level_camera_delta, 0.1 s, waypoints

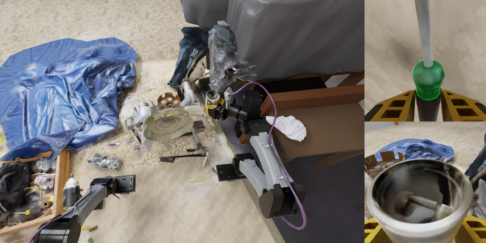R 114 653 442, -77 28 58, 61 6 79, 55. L -321 1032 -183, 26 97 -5, -46 17 87, 23. Camera 1107, -2 88 47, 100 2 0

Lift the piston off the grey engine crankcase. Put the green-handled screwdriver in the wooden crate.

R499483496509498501459 L500500500501500500477
